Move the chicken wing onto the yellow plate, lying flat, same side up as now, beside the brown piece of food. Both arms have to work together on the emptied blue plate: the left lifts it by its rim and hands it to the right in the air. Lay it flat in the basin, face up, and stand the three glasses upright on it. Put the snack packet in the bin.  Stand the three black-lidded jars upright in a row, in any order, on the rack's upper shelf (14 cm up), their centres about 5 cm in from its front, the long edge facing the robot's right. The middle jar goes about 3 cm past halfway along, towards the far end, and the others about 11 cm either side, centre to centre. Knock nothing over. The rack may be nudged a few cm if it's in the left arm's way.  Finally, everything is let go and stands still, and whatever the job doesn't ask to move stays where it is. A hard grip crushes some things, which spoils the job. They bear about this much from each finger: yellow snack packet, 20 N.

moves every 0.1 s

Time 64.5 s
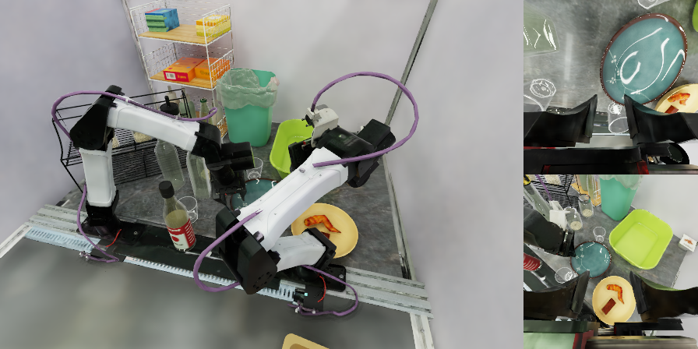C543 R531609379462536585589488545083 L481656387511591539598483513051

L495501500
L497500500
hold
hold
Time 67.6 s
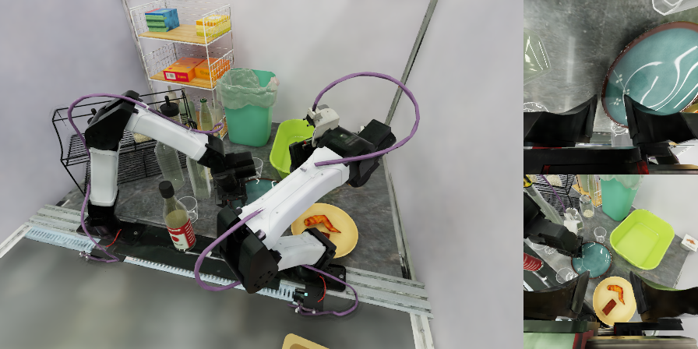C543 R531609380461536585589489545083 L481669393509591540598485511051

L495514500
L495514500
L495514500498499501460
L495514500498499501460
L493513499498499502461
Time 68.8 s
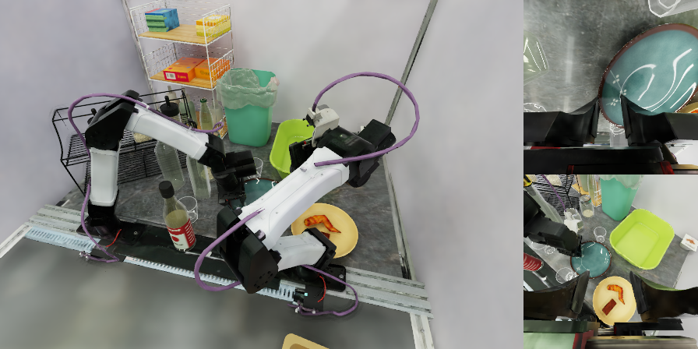C543 R531609379461536585589489545083 L481668393509591539598485511037

L499440493499498498490
L507428492500498493490
L510422491500499489470
L507427490500499490482
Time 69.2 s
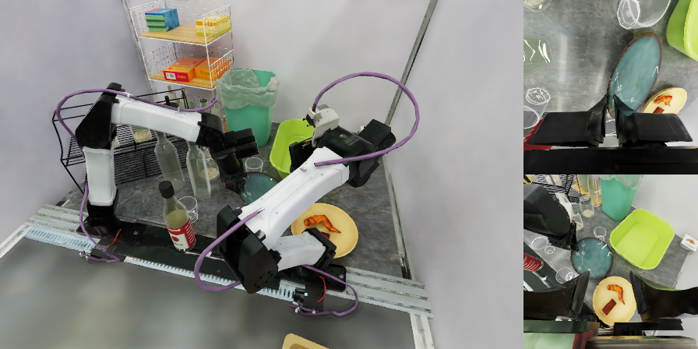C543 R531609379461536585589489545083 L486652394516590540597478513011

L500441488499499496490
L495447487499500500494
L496453489499501500500
L500460492500501499500
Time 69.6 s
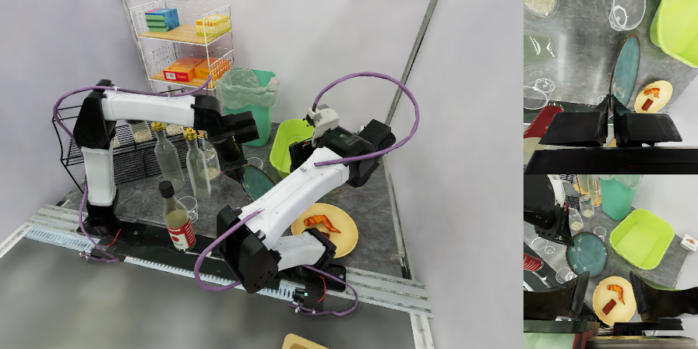C543 R531609379461536585589489545083 L487639393517590540596476513004

L507468494500501495500
L509472495501501493500
L509474495501500492498
L509475495501500492498
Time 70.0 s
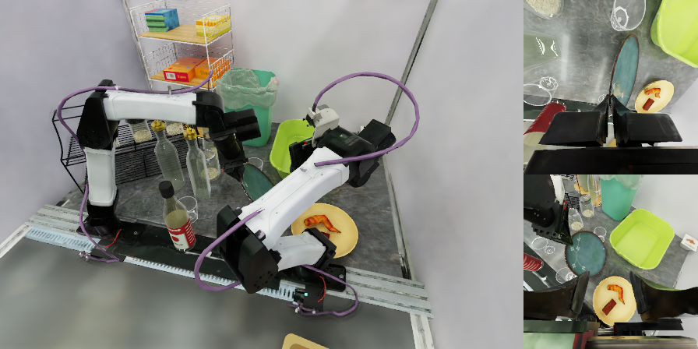C543 R531609379461536585589489545083 L486637393514591540597479513004

L509475495501500492498
L509475495501501492498
L509477495501500492498
L509481497501500492498
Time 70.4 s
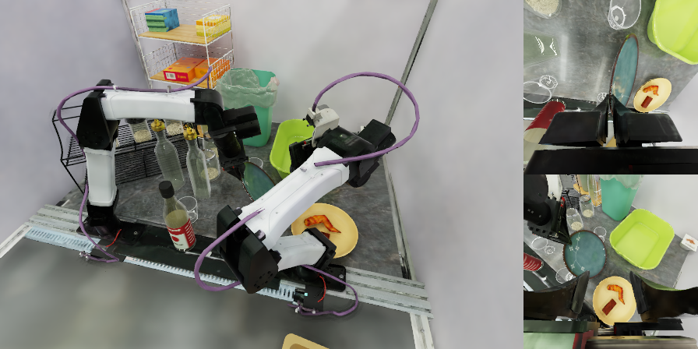C543 R531609379461536585589489545083 L488634392516590540597477512004

L506485499500499494498
L503489501500499495498
L503489502500499495498
L502491501500499496498
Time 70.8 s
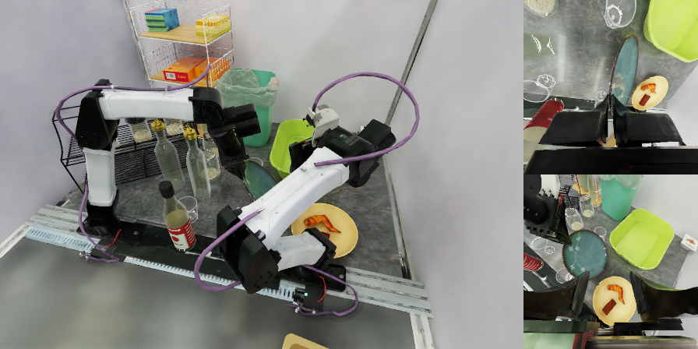C543 R531609379461536585589489545083 L488632391518590540596475512004

L502493501500499496498
L502496501
L502499501
L502502501
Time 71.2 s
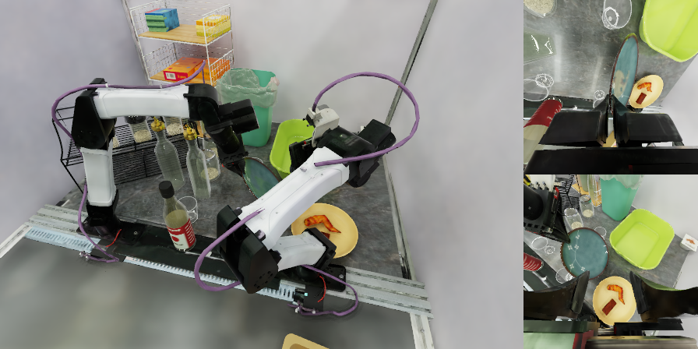C543 R531609379461536585589489545083 L488630391521589540595472512004

L501504501
L500504501
L500504500
L499504500
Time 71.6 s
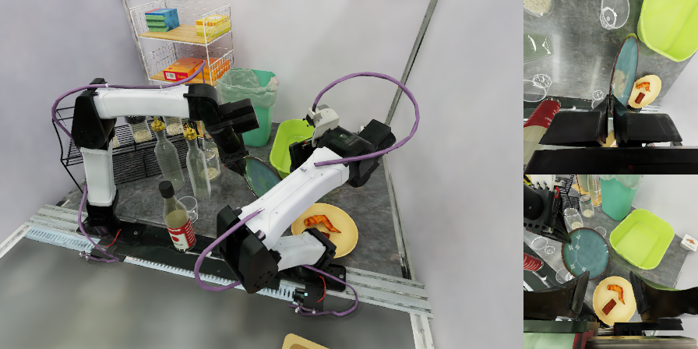C543 R531609379461536585589489545083 L489630391522589540595471512004

L498505499
L498504500
L498504499
L499503499
L499503500
L499502500
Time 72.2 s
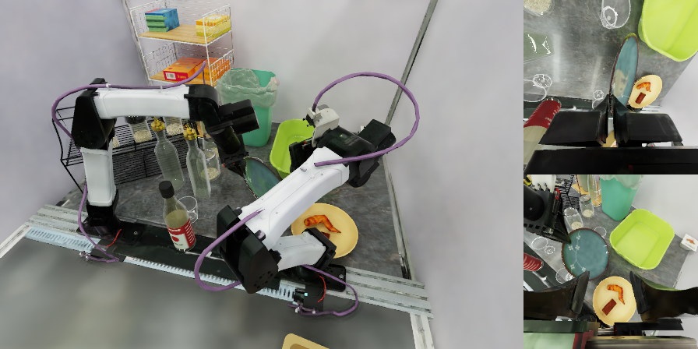C543 R531609379461536585589489545083 L489630391522589540595471512004

R503497500498503497460 L494489496497502500498
R506495500497506493460 L491475491495504499498
R504489500497508489468 L493462495493505495498
R504483500498509487495 L497448500493506491498
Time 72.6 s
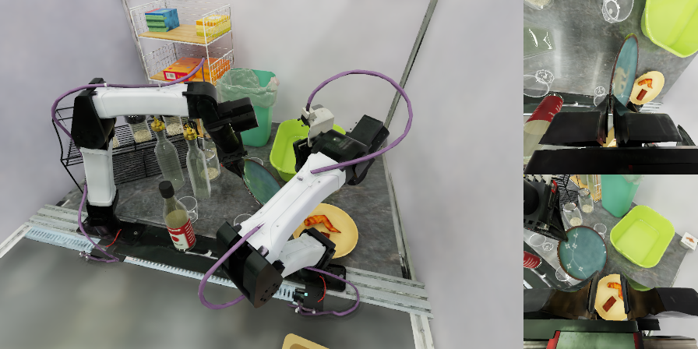C543 R529610378463541583588486546042 L488628389522591535595472512004

R503480499499509486500 L507447513494504486498
R505477500501511486500 L515454523495503484498
R506480499501510487500 L510473525496500489498
R508481499502510488500 L504488523497499493498
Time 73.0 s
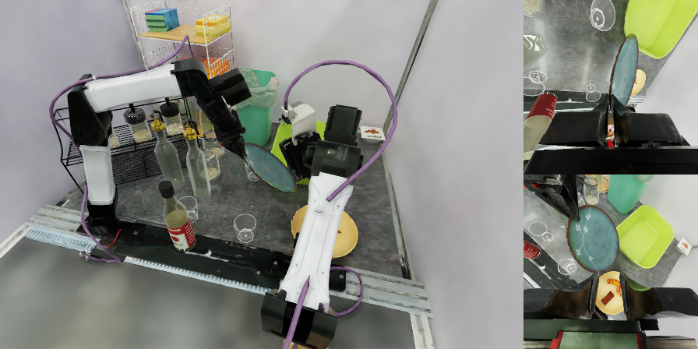C543 R524607376464548580583477552041 L490617397532589532591462516004

R512482501503512489500 L504493512498500495498
R512483502503511490500 L506493504499502495498
R509485501503509491500 L507493499499503496498
R510486502502510492500 L507493498500504496498
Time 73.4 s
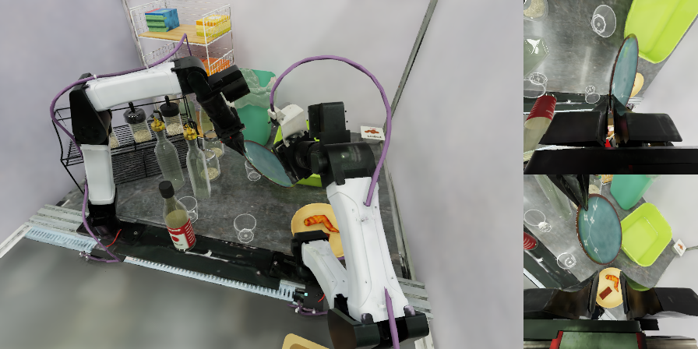C543 R522607373467553578578470554041 L489617399532589531590461518004

R508491502500510490500 L507494498500504496498
R505497501497508489500 L507494498500503496498
R503498501497508488500 L506494499500503496498
R504497502499511488500 L504494499500502497498
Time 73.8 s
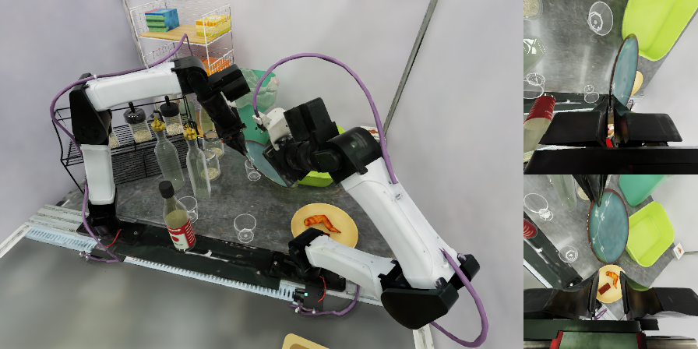C543 R518609371468561572571465562041 L490617399534589530590460516004

R502493500502511490500 L502495499
R500491497505510491500 L501496500
R500490496507510492500 L500497500
R499490496508509493500 L500497501
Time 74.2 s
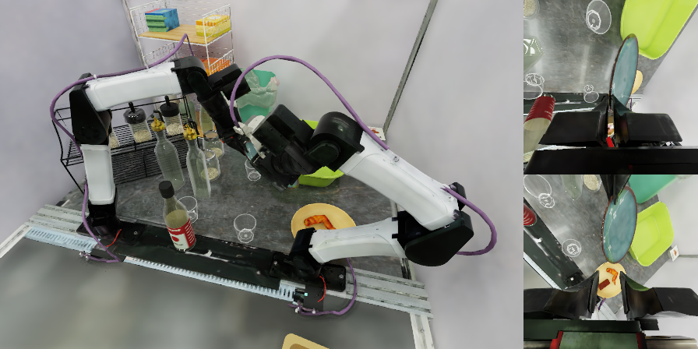C543 R514610367471566569563459566041 L491617399535589529590459515004

R495492498509507492500 L500497501
R491493499510505491500 L500497500
R489500507510503491500 L500498500
R488506514509501492500
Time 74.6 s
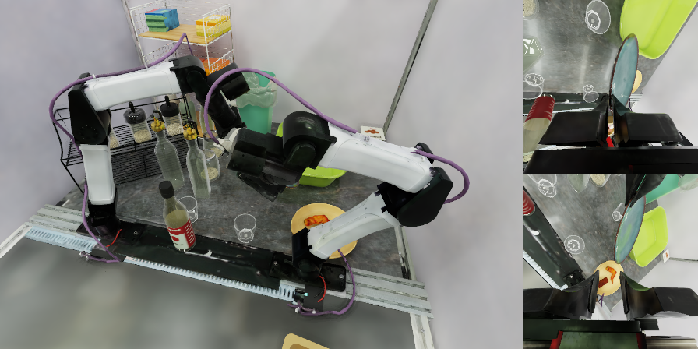C543 R508612364476567570554450567041 L491616399536589530590459515004

R498504519507505497500
R504501518506506500500
R503494514505504502500
R501493509505502502500
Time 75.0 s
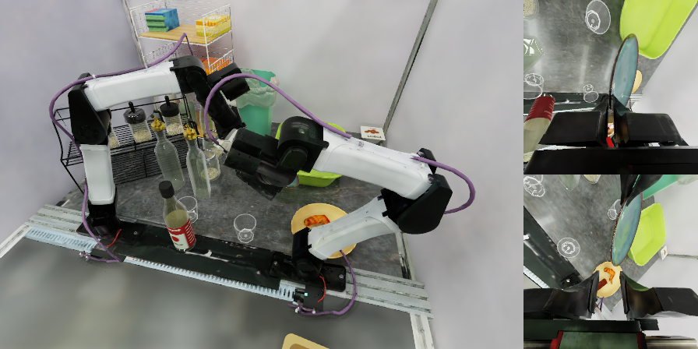C543 R509614367480566573557448563041 L491616399536589530590459515004

R500495507504501500500
R500496506504501500500
R500496506504501499500
R500496505504501500500
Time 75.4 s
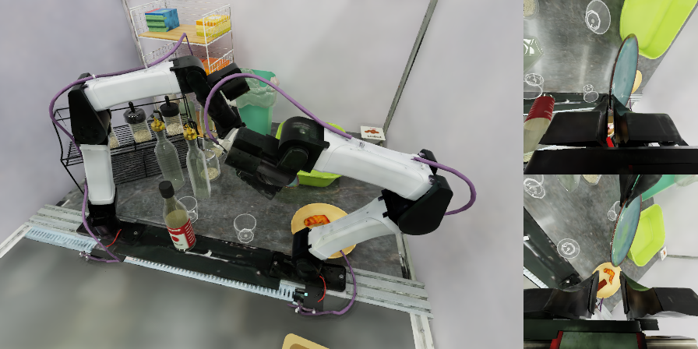C543 R508614367480566573557447563041 L491616399536589530590459515004

R501496505503501500500
R501497505503502500500
R502497504503502499500
R502498503
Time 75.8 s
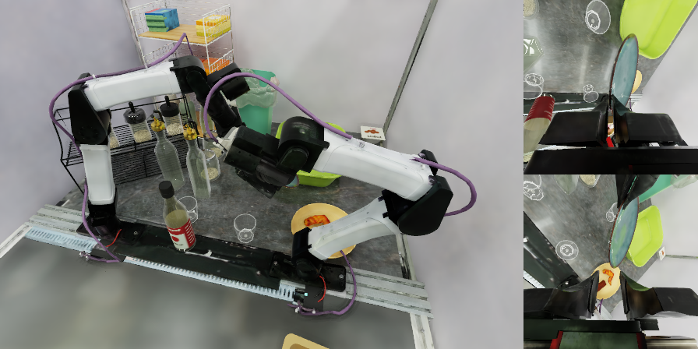C543 R508613368480564574557446562041 L491616399536589530590459515004

R501499502
hold
hold
hold
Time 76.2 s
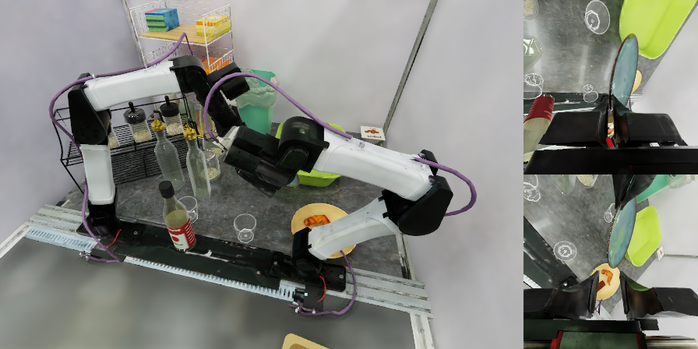C543 R509613369481563575558445561041 L491616399536588530590458515004

hold
R490506506500496503500
R480511513501492506500
R480516521501492507500
R479515523501492508500
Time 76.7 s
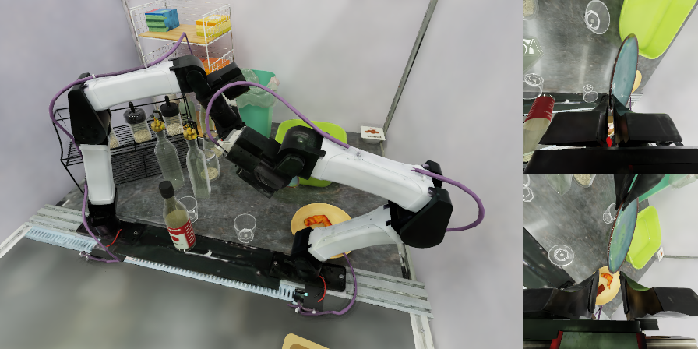C543 R508617372481562576558444559041 L491616399536588530590458515004

R480513522501493507500
R481512520500494506500
R486508515499496505500
R491504511499498504500
